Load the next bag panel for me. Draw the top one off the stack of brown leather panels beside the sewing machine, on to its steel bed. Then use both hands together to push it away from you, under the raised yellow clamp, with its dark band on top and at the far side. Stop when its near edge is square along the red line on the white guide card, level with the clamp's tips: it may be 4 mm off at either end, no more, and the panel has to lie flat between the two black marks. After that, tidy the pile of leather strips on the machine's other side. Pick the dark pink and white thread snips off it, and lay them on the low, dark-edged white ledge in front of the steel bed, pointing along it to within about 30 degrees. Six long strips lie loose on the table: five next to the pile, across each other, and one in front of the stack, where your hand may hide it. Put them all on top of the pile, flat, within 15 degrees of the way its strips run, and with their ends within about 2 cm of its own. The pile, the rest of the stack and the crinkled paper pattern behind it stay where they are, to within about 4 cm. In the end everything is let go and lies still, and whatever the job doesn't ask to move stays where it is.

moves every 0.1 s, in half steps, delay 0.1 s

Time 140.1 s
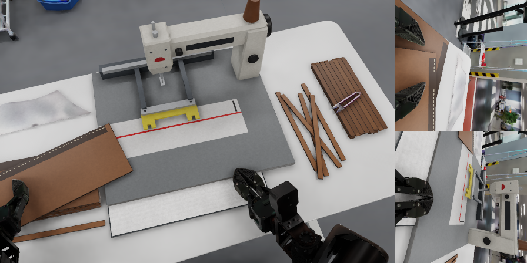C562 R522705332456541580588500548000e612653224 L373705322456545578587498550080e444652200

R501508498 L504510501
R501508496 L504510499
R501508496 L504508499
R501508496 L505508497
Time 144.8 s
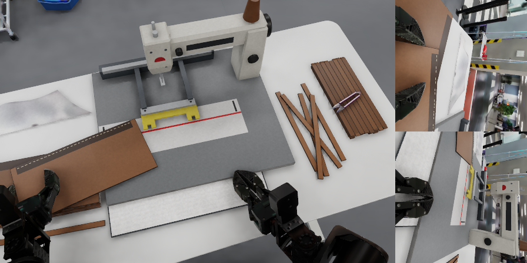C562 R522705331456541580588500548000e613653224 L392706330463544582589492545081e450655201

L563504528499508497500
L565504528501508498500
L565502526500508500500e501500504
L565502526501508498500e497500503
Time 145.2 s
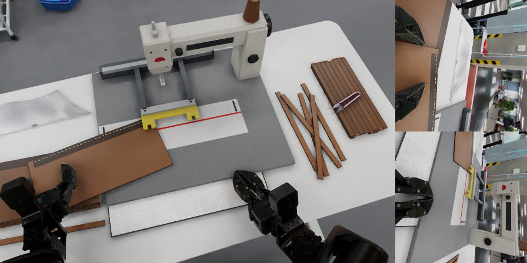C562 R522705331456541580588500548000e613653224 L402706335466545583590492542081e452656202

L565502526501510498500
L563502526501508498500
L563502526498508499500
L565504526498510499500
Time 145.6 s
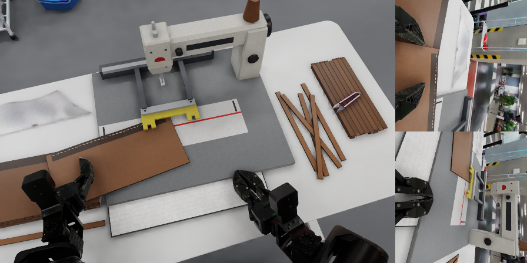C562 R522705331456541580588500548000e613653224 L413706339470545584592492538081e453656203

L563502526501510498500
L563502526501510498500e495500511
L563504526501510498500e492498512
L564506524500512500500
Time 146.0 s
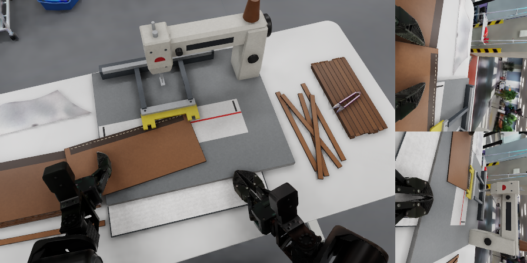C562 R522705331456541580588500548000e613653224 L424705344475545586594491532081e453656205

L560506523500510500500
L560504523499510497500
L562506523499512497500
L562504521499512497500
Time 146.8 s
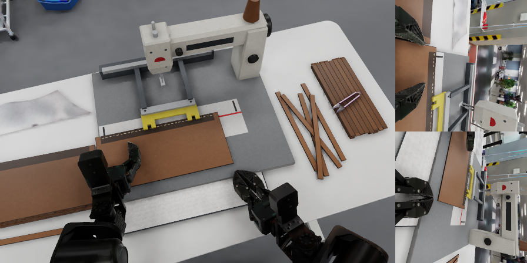C562 R522705331456541580588500548000e613653224 L442705352483543589597491523081e455657210

L563514507
L561514506
L547514504
L525502499e484496504
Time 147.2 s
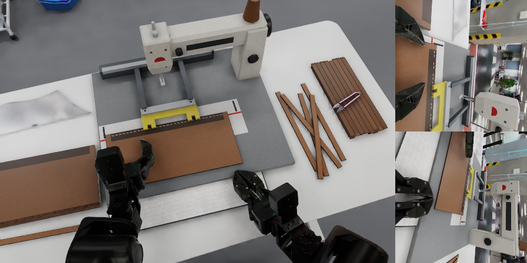C562 R522705331456541580588500548000e613653224 L450705354483543589597491523082e456657212

L508490494e473492500
L500492494
L492494498
L488496498
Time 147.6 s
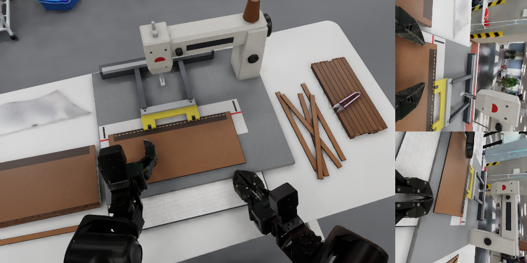C562 R522705331456541580588500548000e613653224 L451705353484545588597491522081e454656212

L486494498
L486494498
L494496500
hold
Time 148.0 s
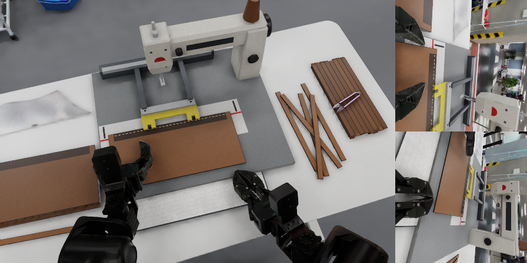C562 R522705331456541580588500548000e613653224 L448705352484545588597491522081e452656211

L502496501e489496503
L502496501e489496503
L503494503
L505494506
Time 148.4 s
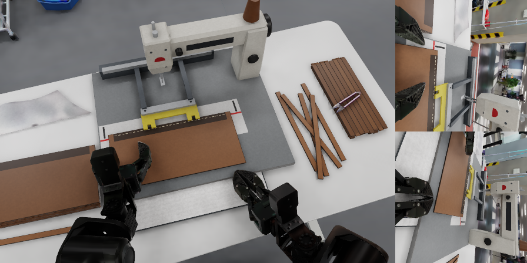C562 R522705331456541580588500548000e613653224 L448705351484545588597491522081e451656211

L503496503
hold
hold
hold
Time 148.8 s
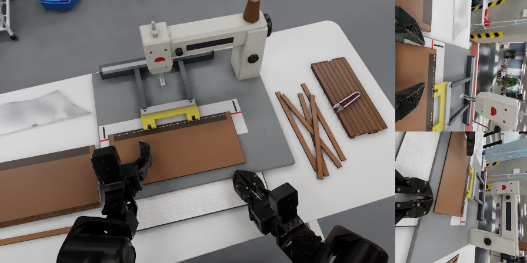C562 R522705331456541580588500548000e613653224 L449704352485545588597491522081e451656211

hold
L504498480500500500460
L509496459500500500460
L513500445498500499460
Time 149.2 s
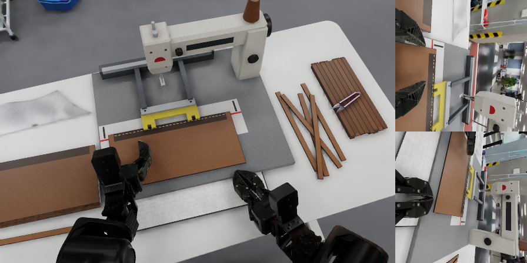C562 R522705331456541580588500548000e613653224 L449703350485544588597491522066e451655209

L511500445498500499460
L510500447499506502460
L511504445501510504467
L511504445500512506482
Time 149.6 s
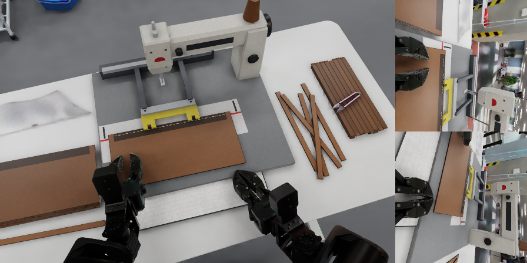C562 R522705331456541580588500548000e613653224 L452703340487544589598491519012e449654199

L513506443501514504500
L513504445503514505500
L511508445500512506500
L509506465499508504500
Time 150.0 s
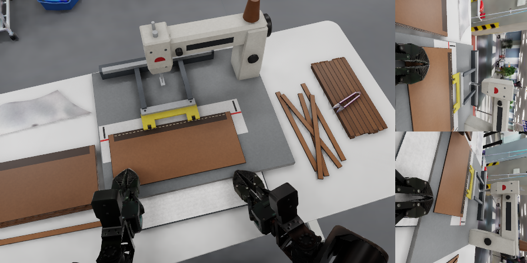C562 R522705331456541580588500548000e613653224 L454703330493542590599495510000e444650190

L507504471501508503500
L506500468503508503500
L505508462499508504500
L505504478
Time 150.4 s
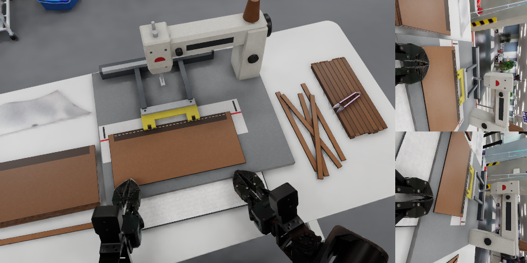C562 R522705331456541580588500548000e613653224 L456703323497541591600497504000e442647184

L503500484499504502500
L503500484501504503500
L502504480501506503500
L503504482
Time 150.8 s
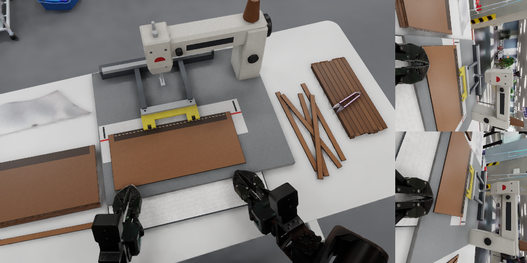C562 R522705331456541580588500548000e613653224 L457703320500541591600499501000e440645182

L501506482499504502500e503494484
L503502482
L500502485500502500500
L500502494
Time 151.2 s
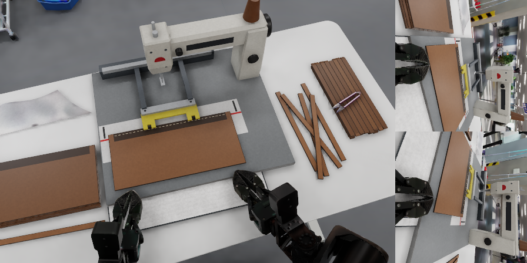C562 R522705331456541580588500548000e613653224 L458703317502541591600500498000e440643179

L499502497
hold
L499502497
L497504497
L499504497
L498502499
hold
R498502508 L498512508
R497502518 L497522518
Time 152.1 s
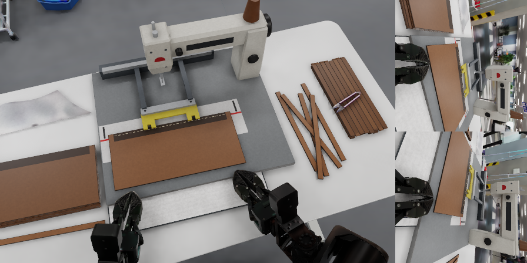C562 R522705331456541580588500548000e613653225 L457704316502541591600500498000e440643179

R494502525 L497514524
R494500527 L496504526
R493500537 L494504534
R492500548 L495504544
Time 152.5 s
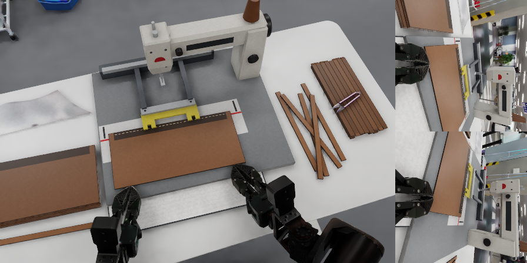C562 R521705336456541580588500548000e611654228 L456705321502540592600500498000e441646183

R492500554 L493504548
R490500551 L493504548
R490500551e487504548 L493504550
R490500551e488502551 L493504550
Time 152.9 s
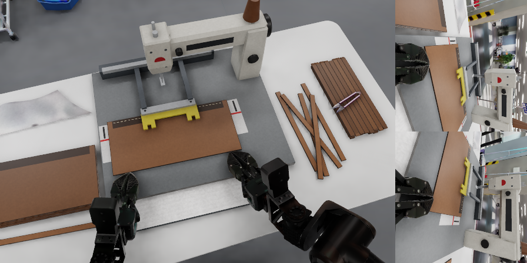C562 R519705345456541580588501548000e607656235 L454705331502540592600500498000e442649190

R490500551 L493504548
R488502551 L493504548
R488500551 L493504548
R490500551 L493504548
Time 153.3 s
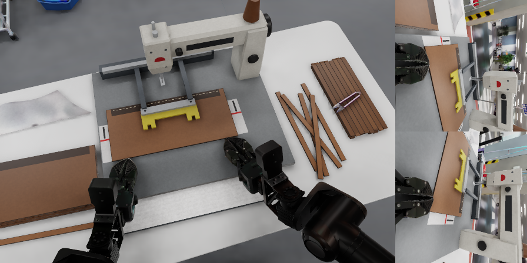C562 R517705355456541580588500548000e604656243 L452705340502540592600500498000e442651199

R492500552 L495504549
R492500548e489494549 L494504546
R494500532e498492539 L497504530
R494500525 L499504525
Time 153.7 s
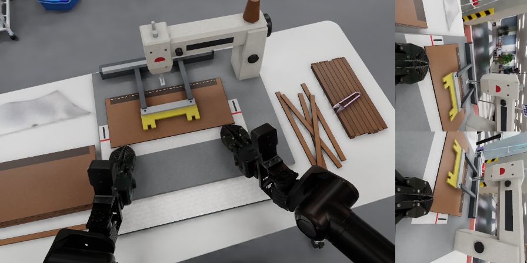C562 R516705365456541580588501547000e600656251 L450705349502540592600500498000e444652207

R493502523 L501502523
R493500523 L500504521
R495500517 L500504519
R495500515 L502504515
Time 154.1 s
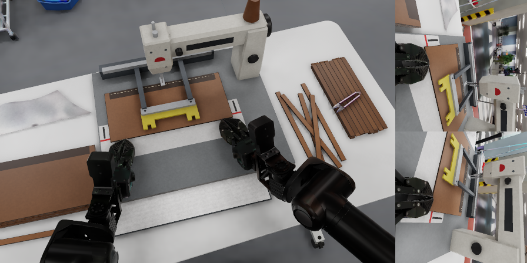C562 R515705369456541580588500548000e599655255 L449705354502540592600500498000e444653211

R497494501e512494514 L506496502
R501486490e523494507 L508490488
R499490489 L505490489
R498498493 L501496496
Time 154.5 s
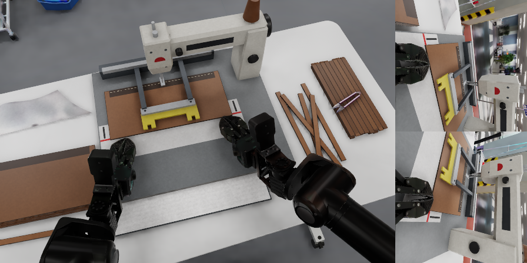C562 R515703370456541580588500547000e601654257 L450704353502541591600500497000e444652212

R500506494
R499506496
R499506496
R499506496
R501504496
hold
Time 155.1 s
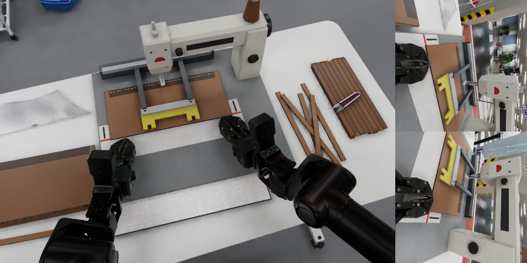C562 R515703369456541580588500548000e601654257 L450704353502541591600500498000e444652211

hold
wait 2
R499508502 L499506504
R498518506 L498514508
R497514510 L496510511
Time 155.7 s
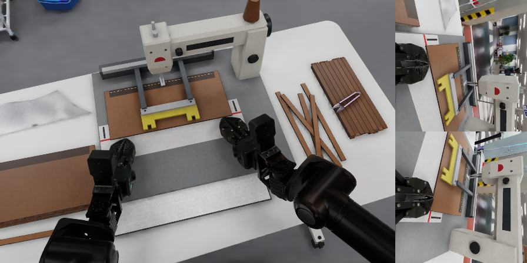C562 R515704369456541580588500548000e601654257 L450705353502541591600500498000e444652212

R496502511 L498504512
R496502511 L499504510
R496502511 L500504508
R498502508e504494516 L501504504
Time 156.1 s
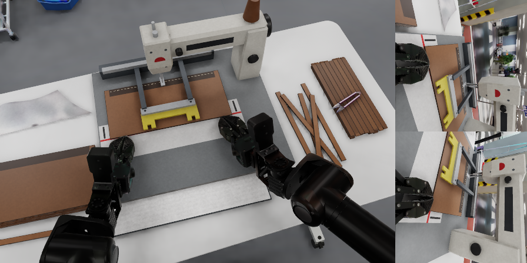C562 R514705371456541580588500548000e600654258 L449705356502540592600500498000e444653213

Re507494513 L501504503
R515472484498504499540 L503474476497504501529
R529442467496508501540 L503446451497508503529
R543450482495514503535 L484454445496518507525
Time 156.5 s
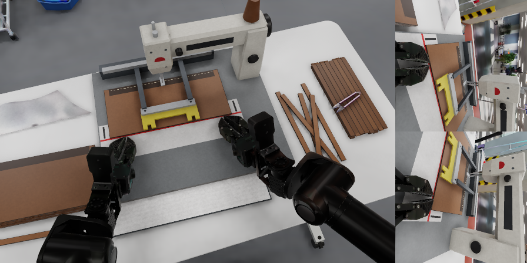C562 R516702369458543580589501546015e602653258 L450702353504542591600500496012e442651212

R555480506492522504517 L472486449491528508510
R560500515489526503506 L460504452488528511500
R558498516489526503500 L459502456490528512500
R557494518491526503500 L462502453489530509500
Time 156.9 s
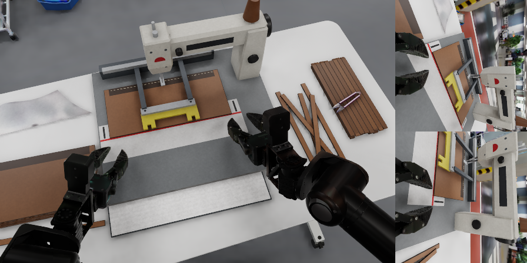C562 R527699369470548583595505531040e605654255 L445699343518548586597505477029e430643204

R560496516491526503500 L458504453489528509500
R560498516488526505500 L455504455490528512500
R560496516490526505500 L458506453490528512500
R559494518491526503500 L458506453488528511500
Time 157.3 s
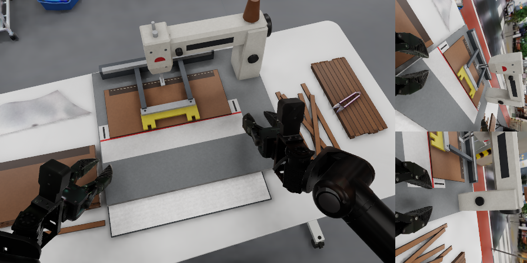C562 R539699372484554583599509513040e603654253 L438699333532555577590508457029e420634202

R558498516489524503500 L460506454489528509500
R559496518491526503500e500496515 L457504455491528510500
R561492521491526503500e500494519 L457506455490528512500
R561494521491524503500 L457504455488528511500
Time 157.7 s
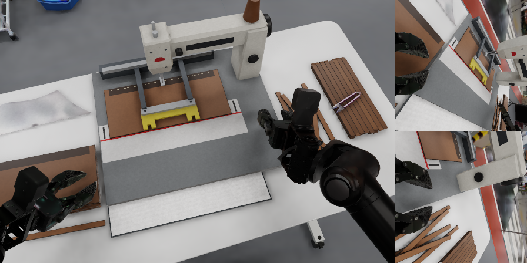C562 R550700374498561580599511494040e602655254 L431700323543563564578510438029e414626203

R561492521491526503500 L459502456489528509500
R561494521491526503500 L457502455491528510500
R559494520491526503500 L457504455490528512500
R561494519491526503500e501490530 L457504457488528511500
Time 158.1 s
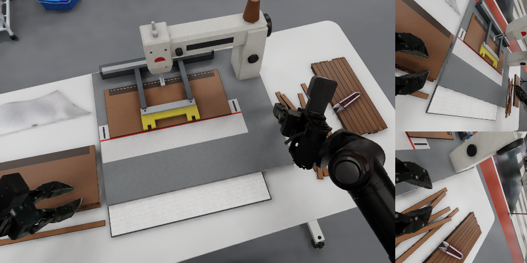C562 R563700377511567574596511476040e600654257 L424701313551571549562509422029e411621205

R557494520491526503500e506488533 L457502457489528509500
R562494521491526501500 L457502457491526510500
R557494520491526503500 L457502457491526510500
R559494520491526503500 L459502456491528510500
